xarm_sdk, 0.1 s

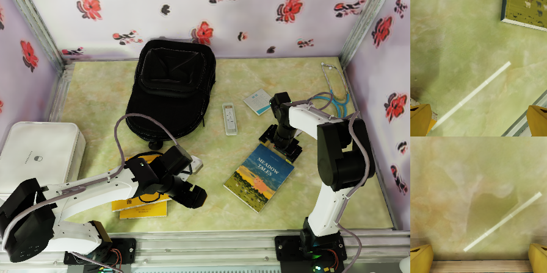R 318 -252 13, 2 -2 -100, -67 -74 0, 79. L 152 44 76, 12 -46 -88, -58 -75 31, 79. Camera -167 6 942, 51 -1 -86, -2 -100 0
right.set_servo_cartesian([317.6, -252.0, 12.7, 179.8, -1.7, -42.2])
right.set_gripper_position(722)
left.set_servo_cartesian([151.8, 44.5, 75.6, 160.5, -20.5, -30.3])
left.set_gripper_position(718)

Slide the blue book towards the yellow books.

right.set_servo_cartesian([317.5, -243.1, 16.7, 179.7, 6.9, -43.0])
right.set_gripper_position(727)
left.set_servo_cartesian([166.8, -3.5, 81.6, 169.2, -28.6, -34.3])
left.set_gripper_position(720)
